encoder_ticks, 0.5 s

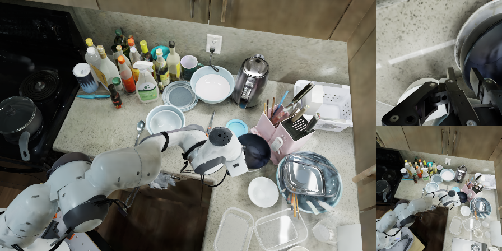R joints -19 47 -7 -75 0 142 55, 751 -348 123, 26 -20 -94, 94 26 20, 26. Camera 325 -451 1223, 34 31 -89, 66 -75 -1
1833,2585,1972,1193,2051,3659,2669,26

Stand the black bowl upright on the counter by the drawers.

1829,2611,1977,1231,2070,3656,2663,26
